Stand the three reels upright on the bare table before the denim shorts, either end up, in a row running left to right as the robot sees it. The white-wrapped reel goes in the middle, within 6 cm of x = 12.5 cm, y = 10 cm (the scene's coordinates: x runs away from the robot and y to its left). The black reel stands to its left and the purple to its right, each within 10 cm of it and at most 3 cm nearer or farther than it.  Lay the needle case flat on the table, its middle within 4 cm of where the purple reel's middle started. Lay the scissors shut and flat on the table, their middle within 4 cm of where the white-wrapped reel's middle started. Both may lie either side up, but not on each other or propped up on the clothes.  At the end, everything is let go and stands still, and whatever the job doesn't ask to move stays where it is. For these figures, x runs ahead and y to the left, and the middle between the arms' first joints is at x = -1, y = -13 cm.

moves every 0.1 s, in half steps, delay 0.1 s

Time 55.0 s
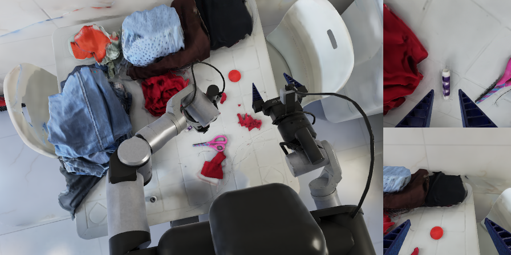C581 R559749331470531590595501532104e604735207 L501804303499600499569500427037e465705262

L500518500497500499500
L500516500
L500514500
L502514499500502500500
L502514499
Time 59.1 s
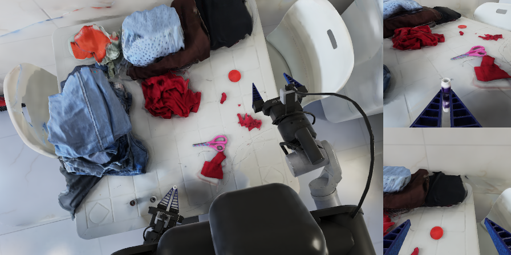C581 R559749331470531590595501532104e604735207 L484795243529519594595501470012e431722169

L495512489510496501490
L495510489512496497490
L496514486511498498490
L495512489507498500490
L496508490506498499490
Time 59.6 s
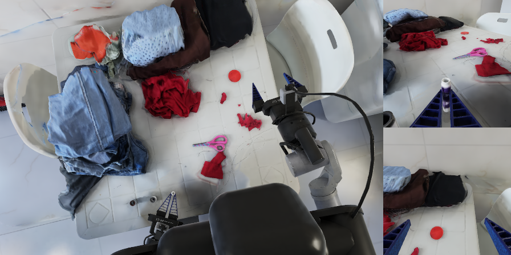C581 R559749331470531590595501532104e604735207 L483798239527510596596502473012e439728170

L497506492506498499490
L499508494507498500490
L499508494508498497490
L497506495506498499490
L499504498
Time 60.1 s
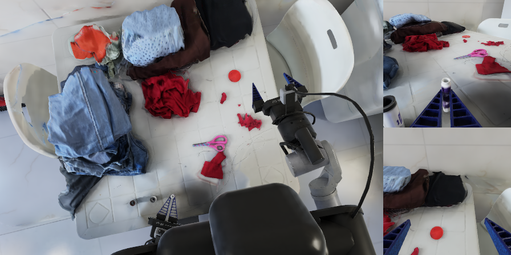C581 R559749331470531590595501532104e604735207 L482800236525504597597502475012e446732172

hold
L500498504
L500498504
L500498504
hold
hold
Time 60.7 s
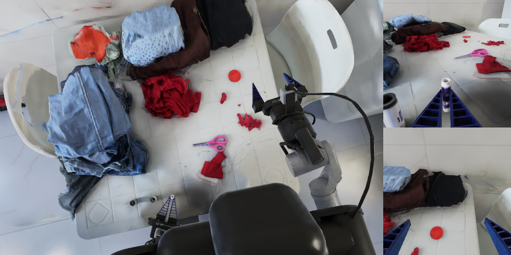C581 R559749331470531590595501532104e604735207 L482800236524503597597502475012e447733172

hold
L500502500
L500506500
L500508500
L500508500
L500508500
L500510500
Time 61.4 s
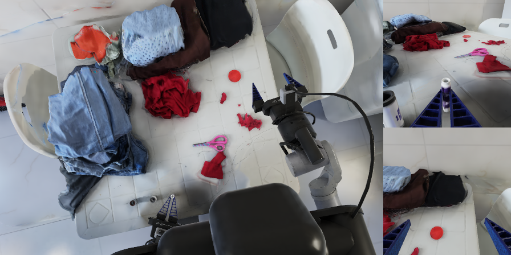C581 R559749331470531590595501532104e604735207 L482801236524503597597502476012e449734173

L499510498
L500500500500500500490
hold
hold
L498502497
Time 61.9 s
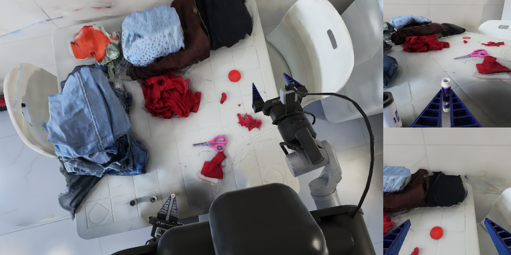C581 R559749331470531590595501532104e604735207 L482801237524502597597502476012e450735174

L498502497
hold
L499502498500500500514
hold
L501500502500500500505
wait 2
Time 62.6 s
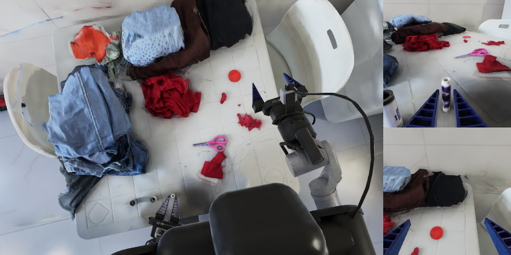C581 R559749331470531590595501532104e604735207 L482802237524502597597502476021e450735174

hold
L499500498500500500513
L500498500500500500513
L500498500500500500508
hold
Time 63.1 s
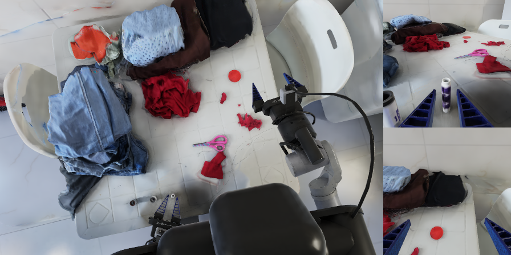C581 R559749331470531590595501532104e604735207 L482801237524502597597502476032e449734174

hold
hold
L500490500494504501500
L500480500488510503500
L504464502482516504500
L510454505477522505500
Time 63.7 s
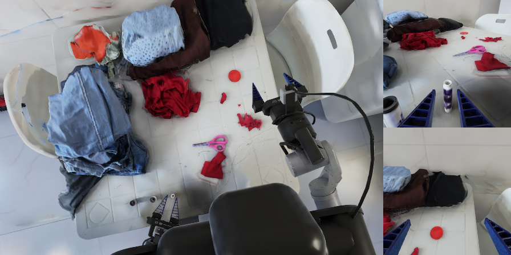C581 R559749331470531590595501532104e604735207 L482800236529510595595503470033e440729172

L516454514475522506500
L521464522475522506500
L528476534476522508500
L531486542479524511500
L534486547479524511500
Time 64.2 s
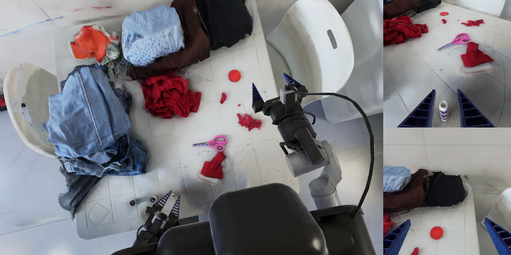C581 R559749331470531590595501532104e604735207 L486794240546536581587502450033e420712172

L532490548480522513500
L525492544482518513500
L521488530490512506500
L523482530493512504500e476500553
L518492524493512507500e458494595
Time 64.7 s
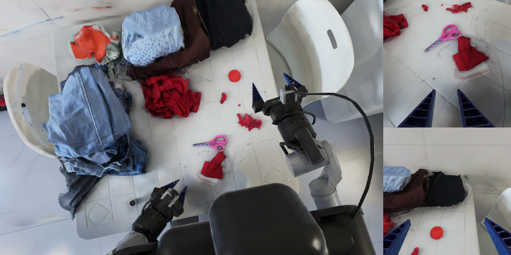C581 R559749331470531590595501532104e604735207 L492793249553554566577501437033e416709175

L523498530485520514505e456490631
L532498537481524519505
L538494547480528522505e483478685
L537494548482532523500e503470687
L534494547484532524500e524466667
